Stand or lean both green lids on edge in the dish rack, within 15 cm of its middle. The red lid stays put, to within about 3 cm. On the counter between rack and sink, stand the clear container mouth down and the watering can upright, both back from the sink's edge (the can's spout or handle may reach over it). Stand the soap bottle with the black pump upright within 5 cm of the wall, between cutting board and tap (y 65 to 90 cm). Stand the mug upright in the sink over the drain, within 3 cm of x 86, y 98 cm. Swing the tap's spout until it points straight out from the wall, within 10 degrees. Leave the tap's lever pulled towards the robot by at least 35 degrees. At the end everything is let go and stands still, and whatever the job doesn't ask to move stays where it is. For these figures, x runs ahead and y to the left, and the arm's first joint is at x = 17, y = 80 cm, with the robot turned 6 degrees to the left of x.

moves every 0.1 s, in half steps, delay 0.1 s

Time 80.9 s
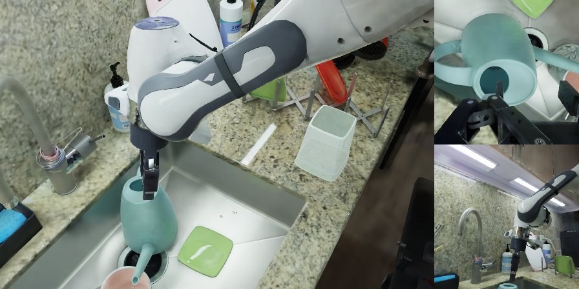C548 R464671372486597480519482403064e574556346

R481520498492502503500
R483522499493502501500
R485520500495502502500
R487514501
R488510501
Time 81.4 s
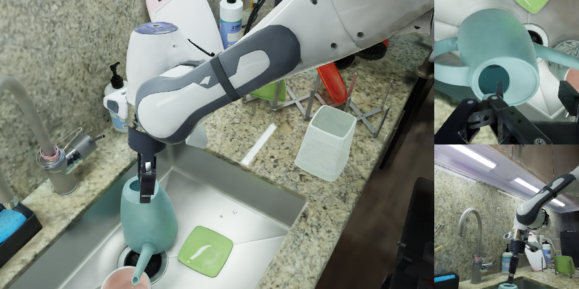C548 R463674371484596478518481404064e573559347

R490506502
R492504503
R495506502
R497504501
hold
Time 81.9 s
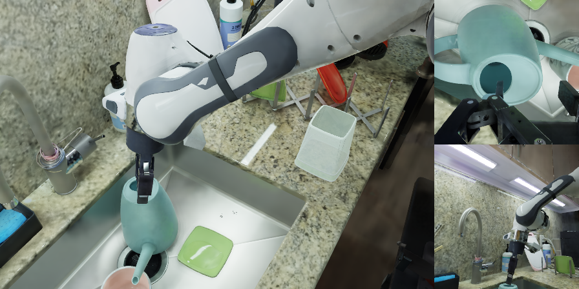C548 R461675371483596477518480404064e572560347

hold
R503498497
R505498498
R505498498
R503498499
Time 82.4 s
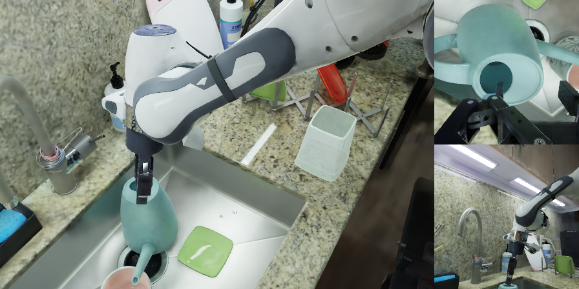C548 R461675371483596476518479404064e572561348

hold
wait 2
R500510500500506500500
R500518500500514500500
R497534497500516500500
R495544496501516498500
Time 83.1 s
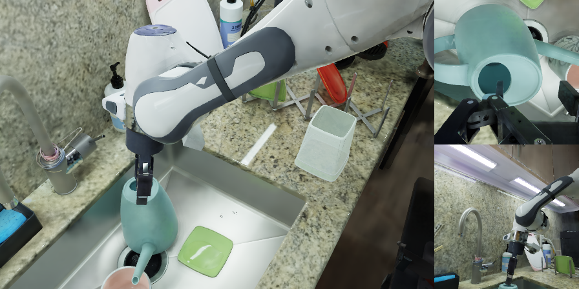C548 R461675371483595475517478404064e572561348

R495548496503512499500
R495544498504510500500
R492536499504508500500
R492530499506508501500
R491528500506508501500
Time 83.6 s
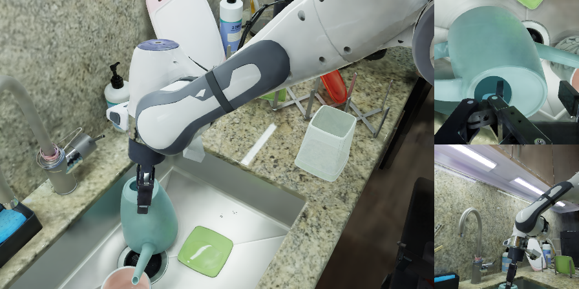C548 R461682369483595474514476404064e571564349

R493524501507508499500
R496524500507508499500
R496524500507506499500
R497520503507506499500
R496516505507506499500
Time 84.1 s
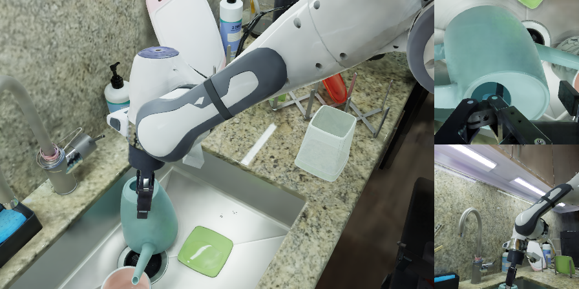C548 R461685368483595474513476404064e570566349

R497512507507506499460
R495510507506506501460
R495510507506506501460
R495510507506506501460
R498508504507506499460
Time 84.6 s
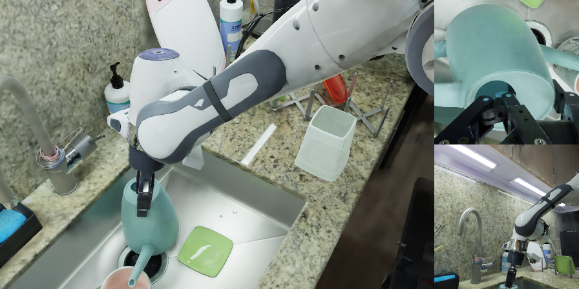C548 R460685369482595474513476404041e570566349

R501508503505504498460
R503508503505502498460
R505510504
R507510505
R507510505
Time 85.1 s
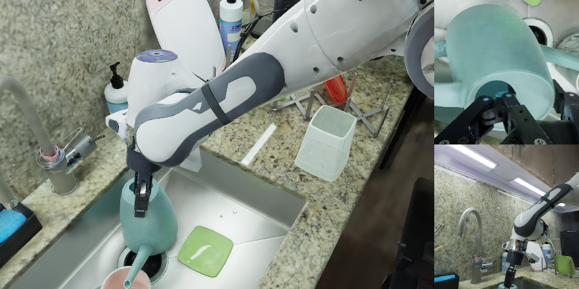C548 R459685368482595476511477403041e569565348

R507510505
R514482502
R522454499
R539416502503512497490
R553378504505524493490
R562366512504538491490
R572368516505546489490
R576384520503550488490
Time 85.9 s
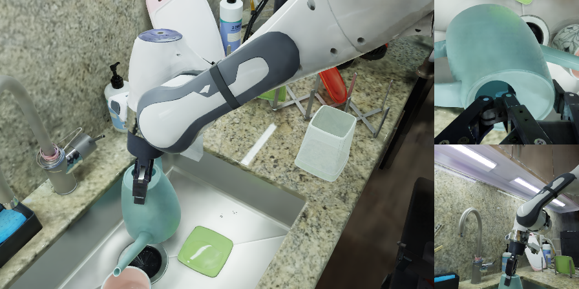C548 R462672370480596480498480402041e573557345

R576400520501552487490
R573410523501552487490
R568414525500554489490
R563418530502554490490
R563420532501554492490
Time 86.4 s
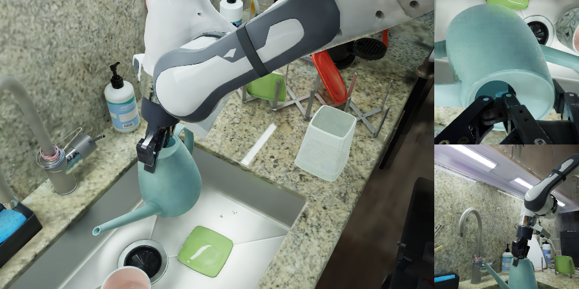C548 R470656378480597489465483408041e581544338

R563424536501554494490
R563430541502554495490
R565440546502554496490
R566448549502554496490
R566458553501554498490
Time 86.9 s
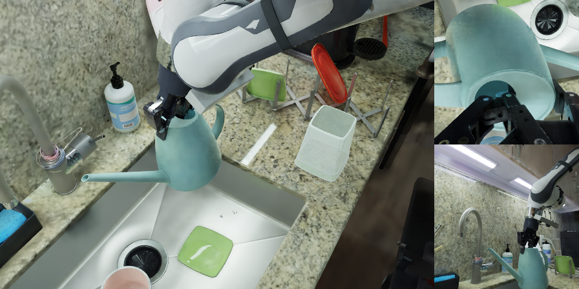C548 R478645389479598499435485426041e586537333

R568464558502554501490
R569472563504552502490
R568476565503552503490
R552482540504538502490
R551484542503536503490
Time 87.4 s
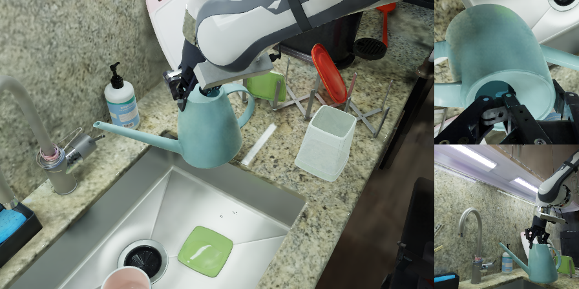C548 R488641403479597507414485452041e590534332

R552484545505540504490
R546484535503532503490
R551482544503534503490
R555480550504538506490
R545480537503530503490
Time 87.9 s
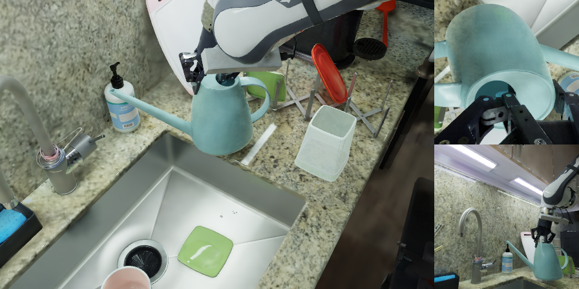C548 R495640413478597513405482473041e592533332

R550482541504534506490
R549484543504534506490
R544486534502528505490
R540498528503524503490
R534506522501520503490
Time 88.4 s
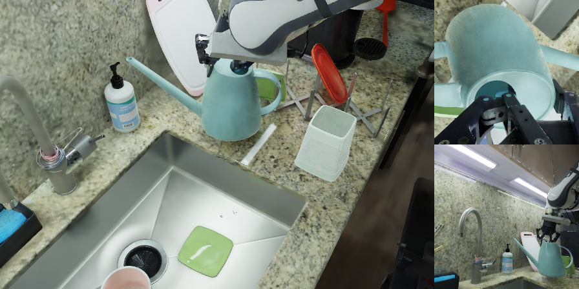C548 R502638424477595520403478493041e593533333

R527508512501516503490
R520516504502510501490
R512520499
R508522497
R506522496
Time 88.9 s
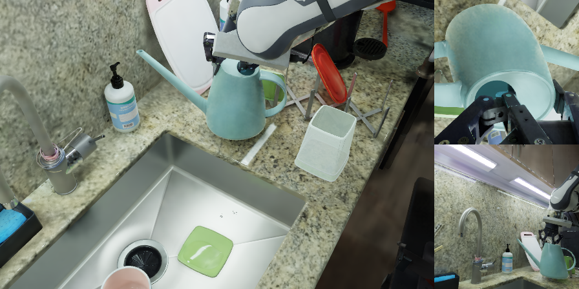C548 R505641426477595522403476501041e593533333

R505522498
R505520498
R504520500
R503516499
R503510499
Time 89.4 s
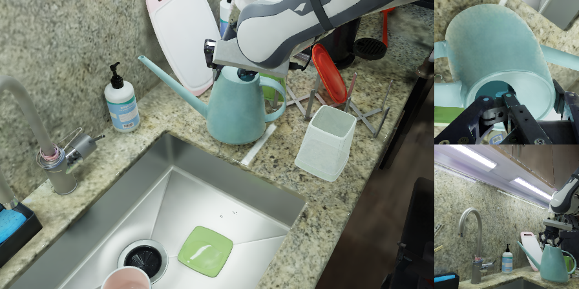C548 R505644426477595522403476502041e593534334

R503506497
R503502497
R505500498
R505500498
R505500498
R505500498
R503500497
hold
